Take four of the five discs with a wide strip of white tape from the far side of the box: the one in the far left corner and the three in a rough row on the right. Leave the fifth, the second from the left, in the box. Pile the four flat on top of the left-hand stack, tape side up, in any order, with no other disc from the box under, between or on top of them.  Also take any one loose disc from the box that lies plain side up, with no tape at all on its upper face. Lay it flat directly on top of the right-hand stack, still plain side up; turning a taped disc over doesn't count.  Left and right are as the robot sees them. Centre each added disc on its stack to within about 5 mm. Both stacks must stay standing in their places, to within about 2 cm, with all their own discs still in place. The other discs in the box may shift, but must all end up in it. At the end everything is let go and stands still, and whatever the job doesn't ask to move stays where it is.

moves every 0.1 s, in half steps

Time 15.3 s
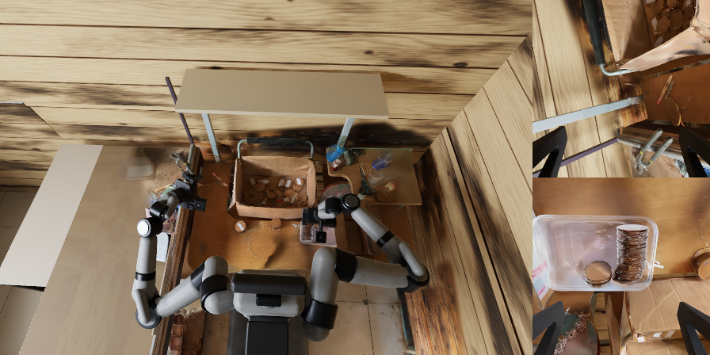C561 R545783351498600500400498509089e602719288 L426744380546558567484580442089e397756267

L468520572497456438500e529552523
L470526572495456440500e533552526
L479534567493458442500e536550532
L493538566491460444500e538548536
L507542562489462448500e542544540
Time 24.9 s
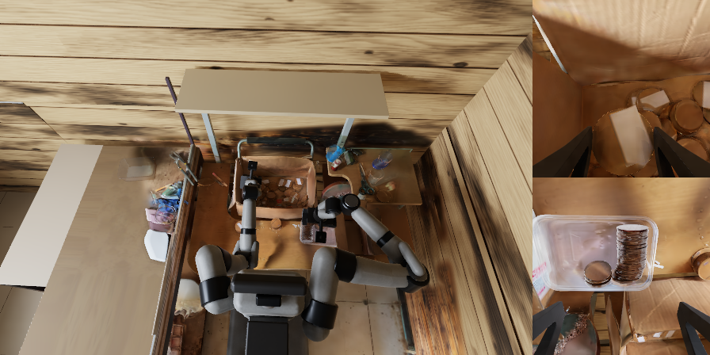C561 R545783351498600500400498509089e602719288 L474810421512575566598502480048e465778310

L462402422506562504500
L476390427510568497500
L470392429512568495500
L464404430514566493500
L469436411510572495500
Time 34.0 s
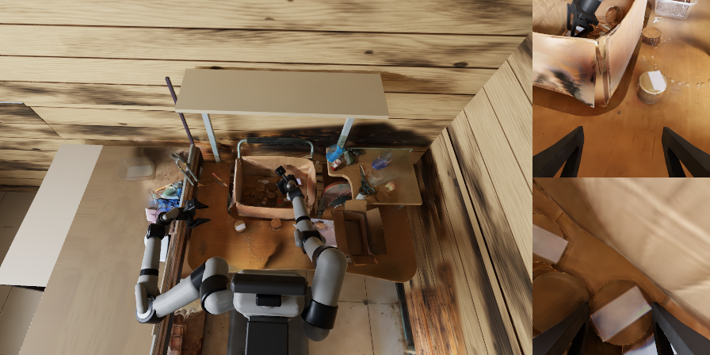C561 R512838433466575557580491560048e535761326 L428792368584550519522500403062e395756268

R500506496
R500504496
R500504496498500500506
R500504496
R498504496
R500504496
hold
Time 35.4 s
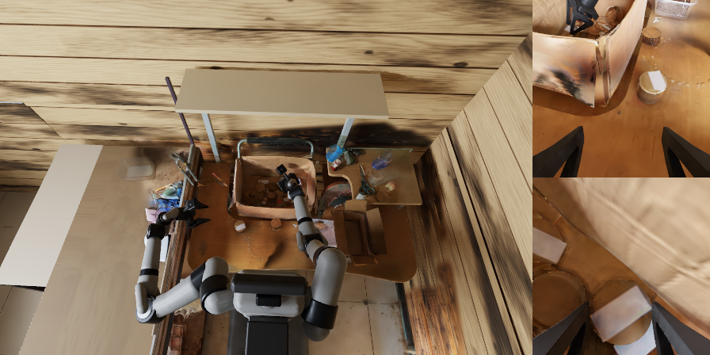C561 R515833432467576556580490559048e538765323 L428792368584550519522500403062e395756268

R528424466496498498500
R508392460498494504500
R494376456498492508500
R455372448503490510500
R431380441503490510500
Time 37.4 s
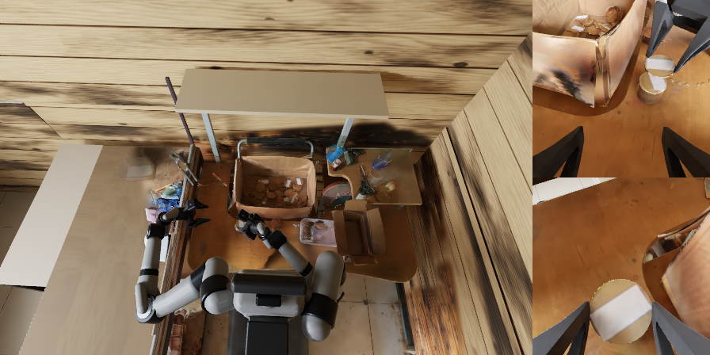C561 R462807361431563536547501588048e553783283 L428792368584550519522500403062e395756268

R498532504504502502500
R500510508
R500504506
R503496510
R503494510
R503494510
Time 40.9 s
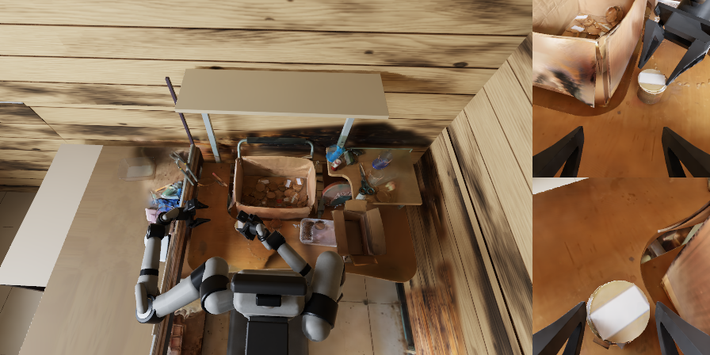C561 R461813363431562538548499588054e552784282 L428792368584550519522500403062e395756268

R506434504498500496500
R508410506
R522386529500510496500
R532384544498520496500
R544398570498534496500
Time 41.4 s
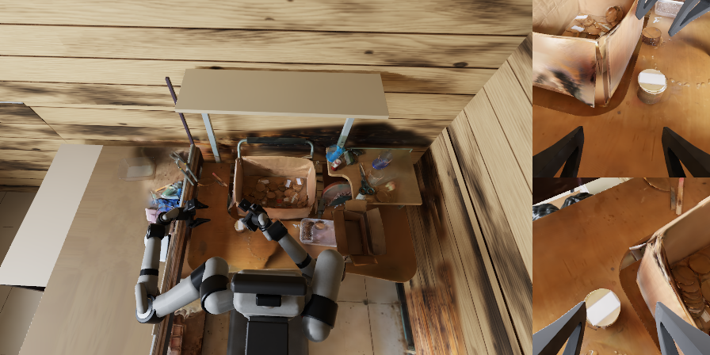C561 R467791369439567542557500582054e549782292 L428792368584550519522500403062e395756268

R557414591498544496500
R571452596498550498500
R583484600500552498500
R591514591496552498500
R593528585494550498500
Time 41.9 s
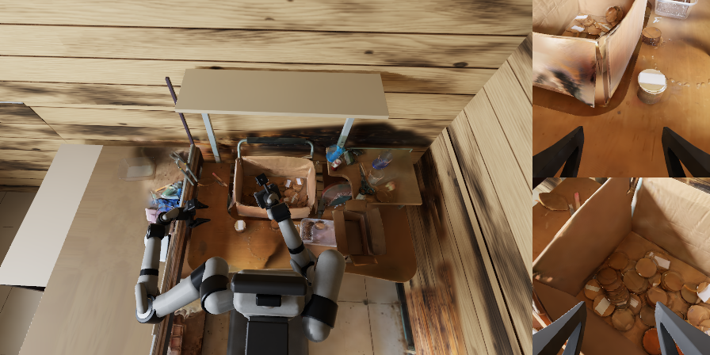C561 R488783393464568564587499550054e535781300 L428792368584550519522500403062e395756268

R594530581496548498500
R594530579498546500500
R592546571498544500500
R590558567498542500500
R583570562498540500500
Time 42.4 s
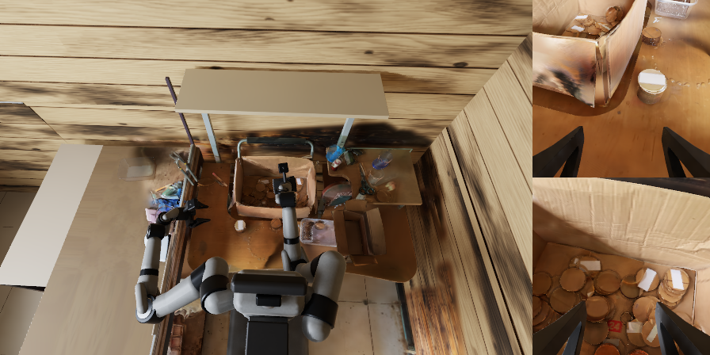C561 R513795413492569572599499512054e522780303 L428792368584550519522500403062e395756268

R583572564498538500500
R569578561498536500500
R563580559498536500500
R539574552500526500500
R524566545502518500500e498466546
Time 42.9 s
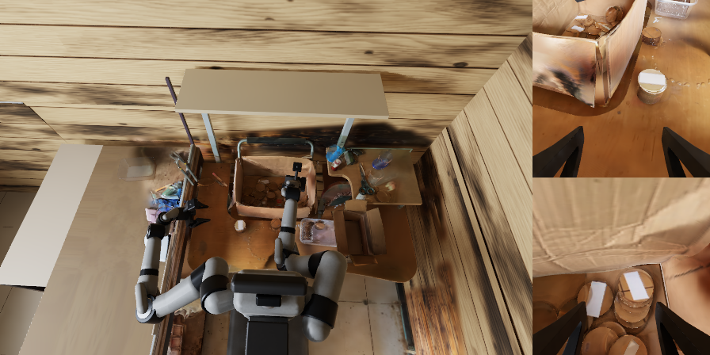C561 R530817426514571569598498482054e514773312 L428792368584550519522500403062e395756268

R518560537502512500500e512470543
R520554531502510500500
R519538527502506500500
R511526523
R511510519
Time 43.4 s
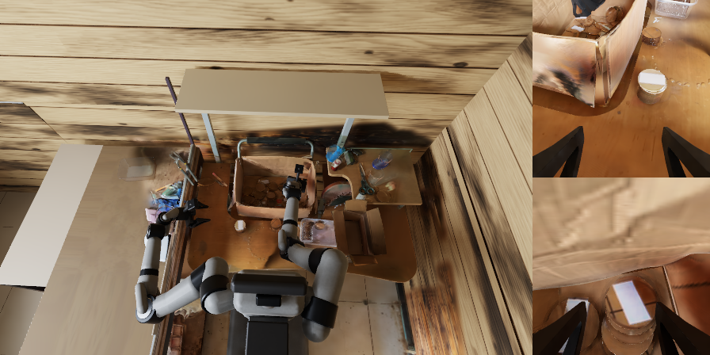C561 R534830432517571569597499477054e517767320 L428792368584550519522500403062e395756268

R513506513
R508504508
R504500504
R502494504
R502494502
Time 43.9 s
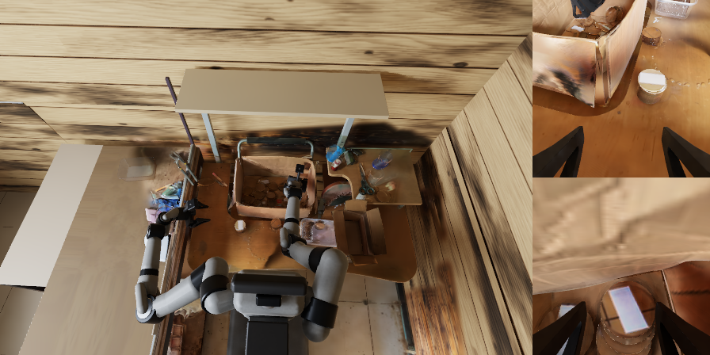C561 R535832433517571569597499477054e519765323 L428792368584550519522500403062e395756268

R502496502
R502496502
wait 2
R504504502498500500506
R506506502498500500506
R508506504
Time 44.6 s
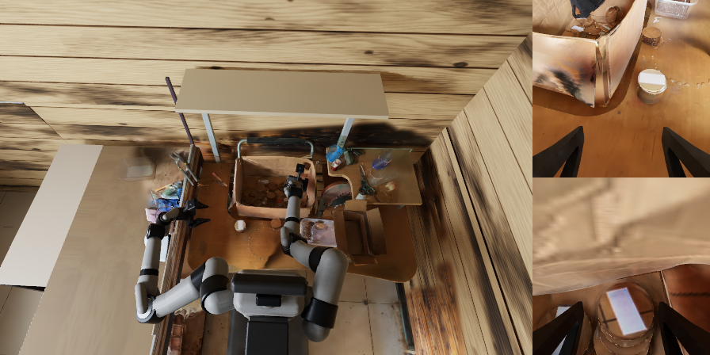C561 R536832433517571568597499477059e520764324 L428792368584550519522500403062e395756268

R506504504
R506506504500498500500
R504506506
R506506506498496500500
R504504504
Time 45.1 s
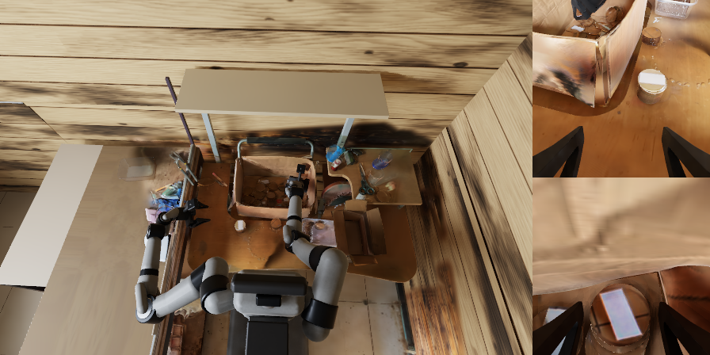C561 R538834434517572567597497478059e522762326 L428792368584550519522500403062e395756268

R502502504
R496508502
R496512500
R498508502
R500500504
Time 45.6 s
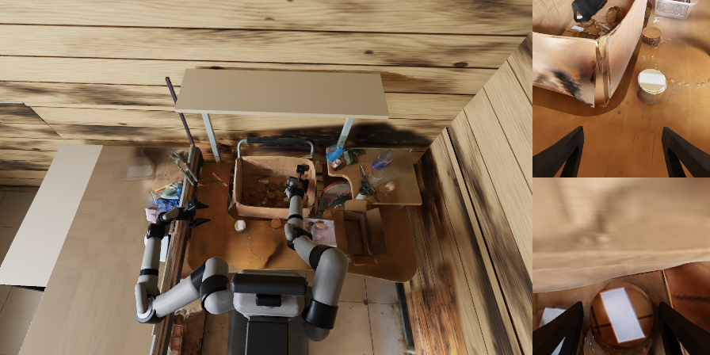C561 R537836434516572567598498479059e524760328 L428792368584550519522500403062e395756268

R500498504
hold
R500500500
hold
hold
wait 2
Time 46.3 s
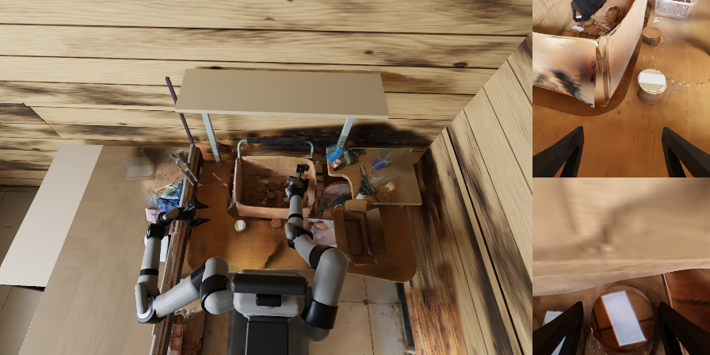C561 R537836434516572568598498479059e524759328 L428792368584550519522500403062e395756268

R500500500500500500485
R500500500500500500485
R500500500500500500491
hold
hold
hold
R500500500500500500506
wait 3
R484482499502500502500
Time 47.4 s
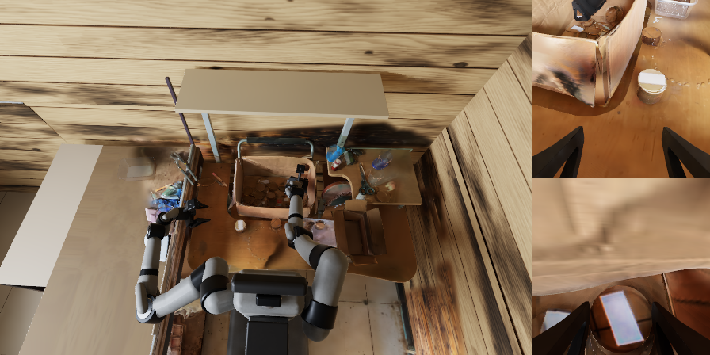C561 R538835434517571568598498478048e523760327 L428792368584550519522500403062e395756268

R468464496502500504500
R455446476500492504500
R458428464498486504500
R479416447498482500500
R483422435496476494500
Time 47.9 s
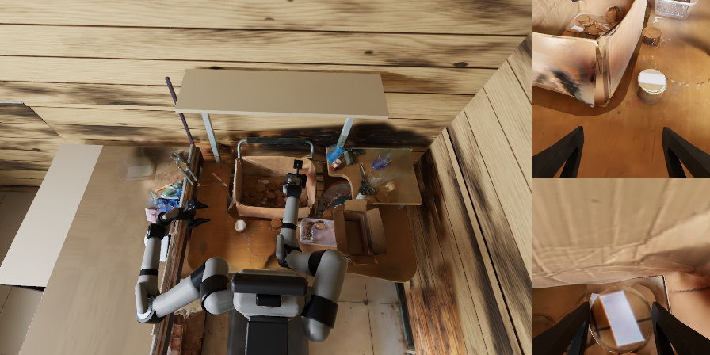C561 R531816430511570570599499486048e515771314 L428792368584550519522500403062e395756268

R466432426496466492500
R448440423496458494500e571546444
R426436428496454498500
R414432432498454502500
R399426437500452504500
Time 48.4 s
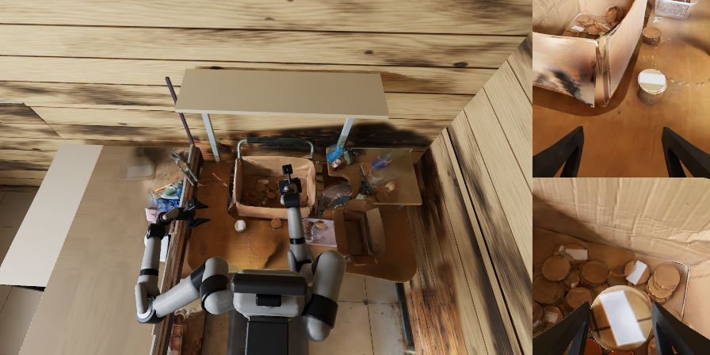C561 R514796410485572568597497524048e531781302 L428792368584550519522500403062e395756268

R391424440502452506500
R388438432502452504500
R390456422502452504500
R393474411500452502500
R399482409500454500500
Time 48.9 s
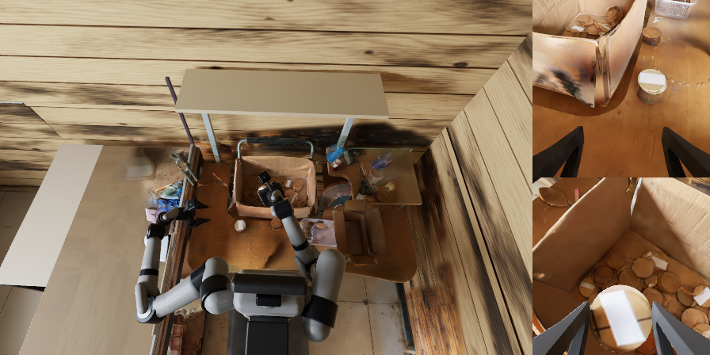C561 R488783394458569560581499558048e540780302 L428792368584550519522500403062e395756268

R407496403498458500500
R411506396498460500500
R421542398496466498500
R431570405496472498500
R450598428498484498500
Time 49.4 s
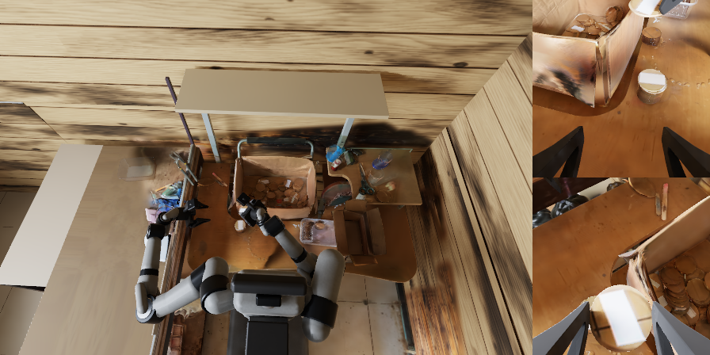C561 R465789368441569543558499582048e545781296 L428792368584550519522500403062e395756268

R461616444498488498500
R478608467496494496500
R487590481
R494560494
R498540498
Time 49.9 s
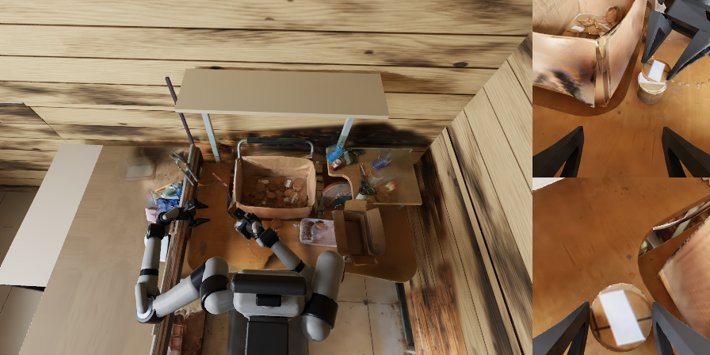C561 R460810362440570538554500584048e546784286 L428792368584550519522500403062e395756268

R500522500
R500510500
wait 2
R500504500
R500504500
R500504500
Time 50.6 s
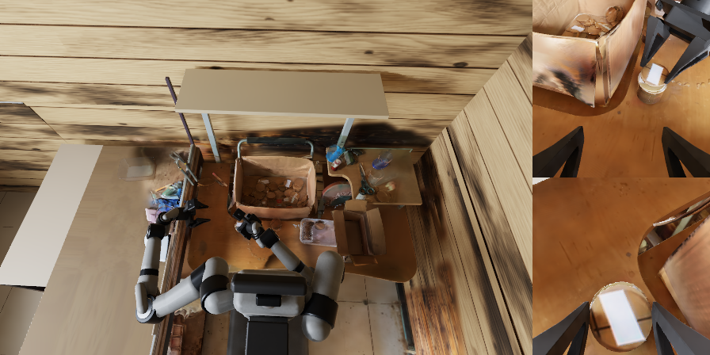C561 R460811362440570539554500584048e546784285 L428792368584550519522500403062e395756268

hold
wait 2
R494502500
R490502503
R490504503
R494500504
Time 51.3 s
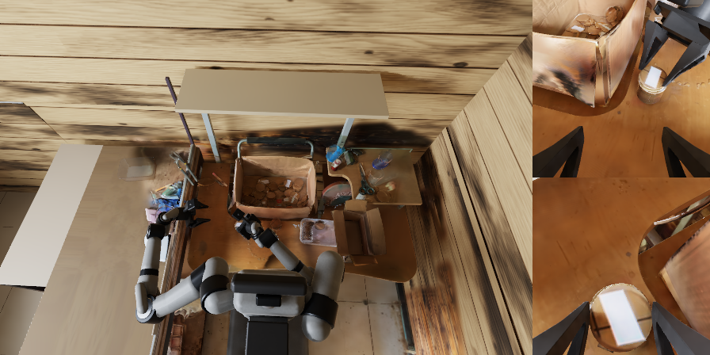C561 R459813363441571539554500584048e545785285 L428792368584550519522500403062e395756268

hold
hold
hold
hold
R498498500500500502514
R498498500500500502509
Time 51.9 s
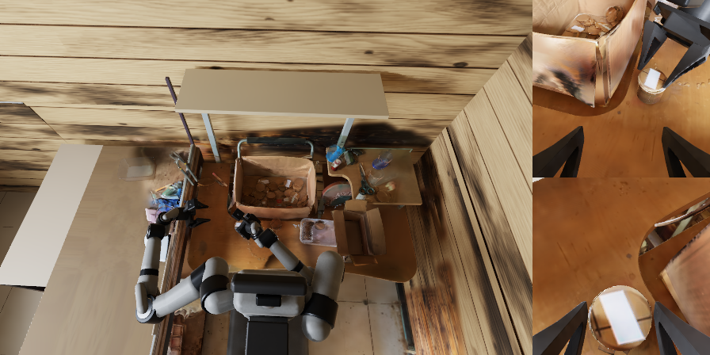C561 R459813363441570539554499584052e545785285 L428792368584550519522500403062e395756268

hold
hold
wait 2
R502482500
R504466500
R512428505
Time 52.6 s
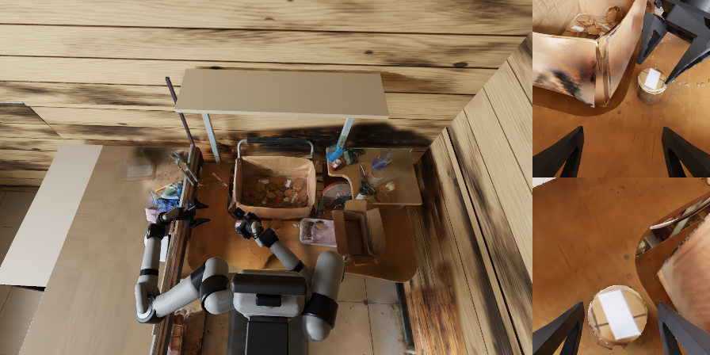C561 R461809363441571539556500583058e545784287 L428792369584550519522500403062e395756268

R516400507502500500500
R538386530502506502500
R560394545500510502500
R587418566502516500500
R594432571502518502500
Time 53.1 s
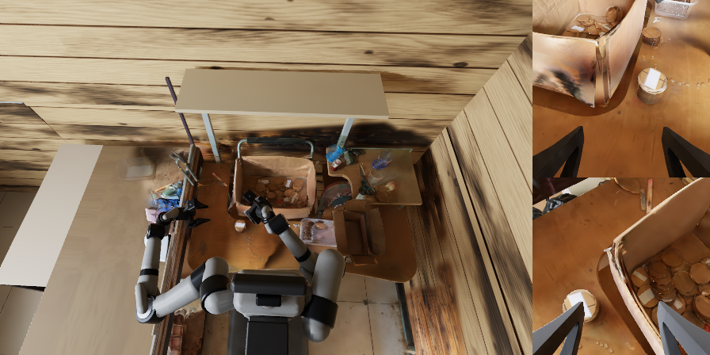C561 R472786373444569546562499578058e547780297 L428792369584550519522500403062e395756268

R598470577498522500500
R600496581498526498500
R596514583496528498500
R593524587494528498500
R585532590496530500500
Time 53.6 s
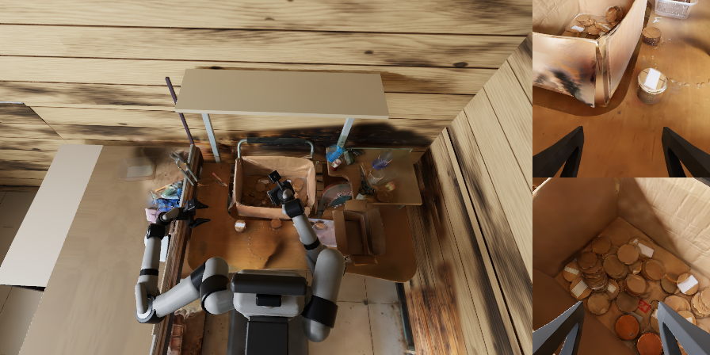C561 R500785395458571557580499560058e550778302 L428792369584550519522500403062e395756268

R581536594498532500500
R569564589496532500500
R563582587496534498500
R546592580496532500500
R538600572494530500500e444486533
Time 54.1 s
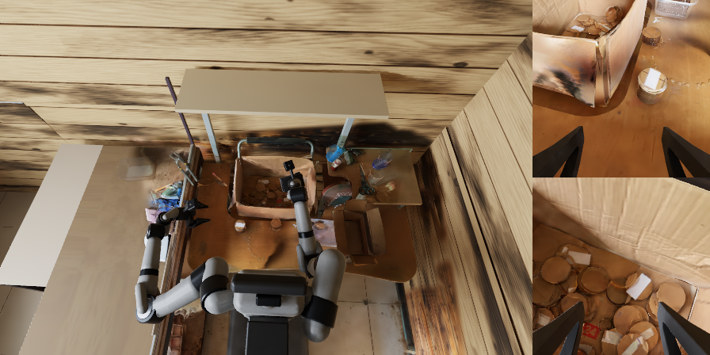C561 R518801418476572565594499535058e538778307 L428792369584550519522500403062e395756268

R519602555494522502500e454484530
R502596544496514504500
R496578536500508502500
R498568530500506500500
R501552526
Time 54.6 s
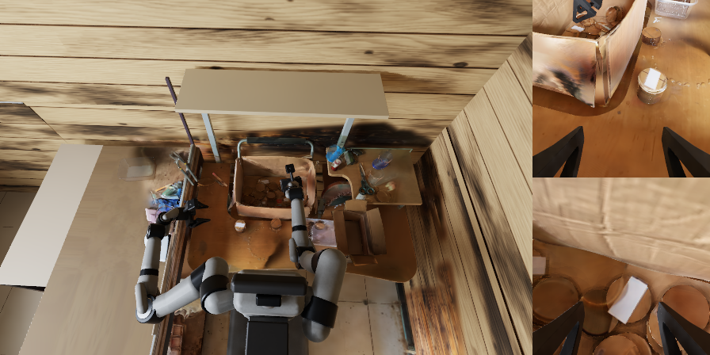C561 R521829428484575564598502522058e529774315 L428792369584550519522500403062e395756268

R503540522500504500500
R503522518
R503514514
R503502510
R504498506
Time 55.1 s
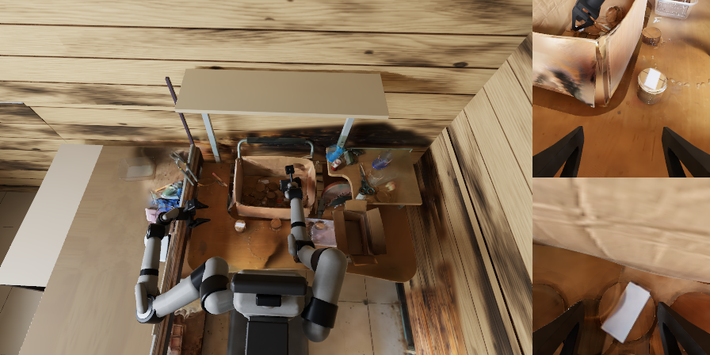C561 R521835431484575564598502521058e528770319 L428792369584550519522500403062e395756268

R504496504
R504496504
R504496504
R504498504
R502498502
hold
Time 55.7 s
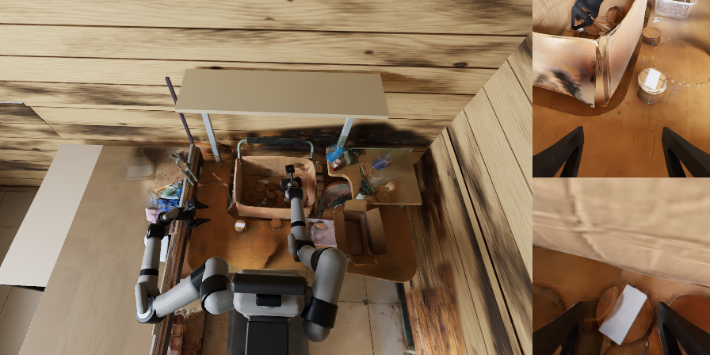C561 R521834432485575565598502521058e528769320 L428792369584550519522500403062e395756268

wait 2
R500502502
R500504502
R498508506
R501510510
R500510508
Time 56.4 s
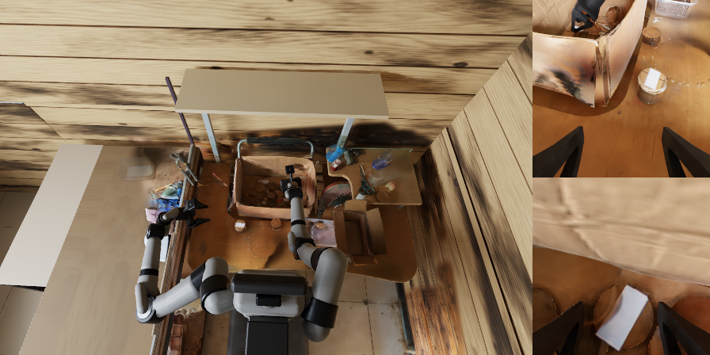C561 R521837432485575564598502521058e528767321 L428792369584550519522500403062e395756268

R500506506
R500506504
R500508500
R500508498
R500508496
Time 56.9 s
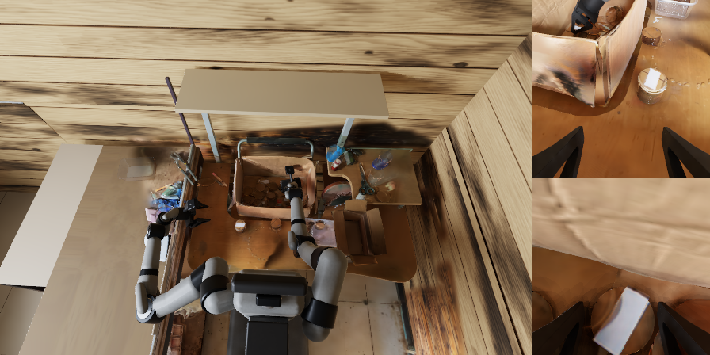C561 R521838433485575565598501521058e528766323 L428792369584550519522500403062e395756268

R500510494
R500510494
R500510494500500500487
R500508494498500500487
R500506496498500500493
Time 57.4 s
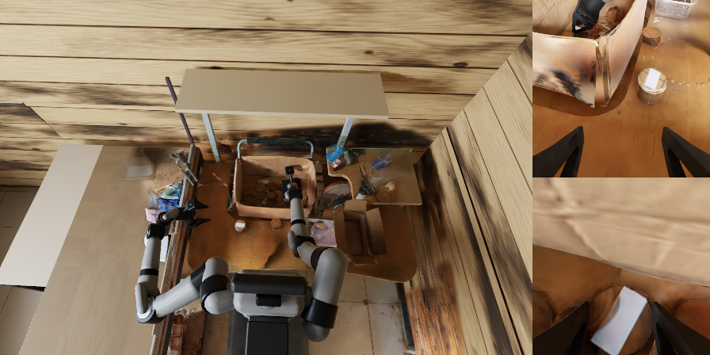C561 R521838433485574565598501521049e528766322 L428792369584550519522500403062e395756268

R500506496
R500506496
R500506496
R500504496500500500506
R500504496
R500506496
R500504498
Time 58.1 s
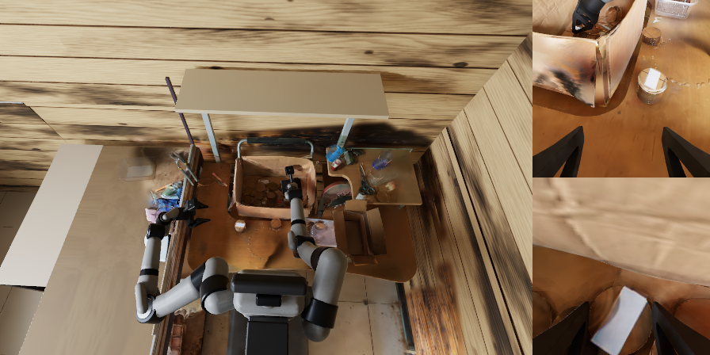C561 R521838433485574566598501521049e528766322 L428792369584550519522500403062e395756268

R500504496
R500504496
R500504498
hold
R498502498
R498502498
hold
R500494502
R500488508
R504474504
R506464498
